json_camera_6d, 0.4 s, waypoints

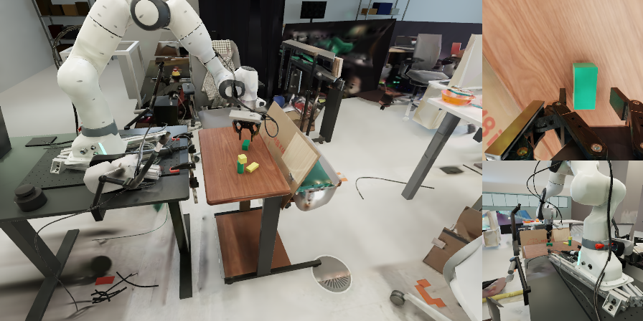R 25 -111 1212, -2 81 58, -97 -14 17, 57. Camera 668, 1 -81 -58
{"arm": {"position": [0.025, -0.111, 1.212], "rotation": [-0.223, 0.562, -0.797, -0.975, -0.143, 0.172], "gripper": 0.057}}

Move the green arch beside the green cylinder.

{"arm": {"position": [0.025, -0.086, 1.228], "rotation": [-0.223, 0.565, -0.794, -0.975, -0.141, 0.173], "gripper": 0.057}}
